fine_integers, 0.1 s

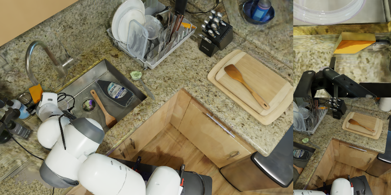R 384 693 58, 46 70 -55, -82 58 5, 88. Camera 1 32 1081, 44 8 -90, 18 -98 0
38446,69283,5823,-9903,19785,6033,8840

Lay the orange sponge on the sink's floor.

38607,69168,5784,-9887,19778,6030,8828
